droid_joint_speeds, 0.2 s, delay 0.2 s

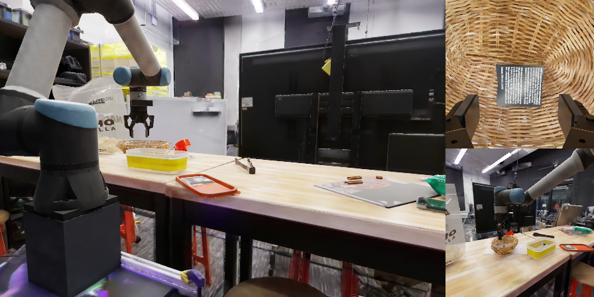R joints -162 -64 93 -119 -90 -218, 558 324 117, 1 0 -100, -83 56 0, 57. Camera -383 -571 211, 89 44 -12, 44 -90 1

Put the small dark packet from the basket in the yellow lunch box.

[0.00, -0.01, 0.00, 0.00, 0.00, 0.00, 0.33]
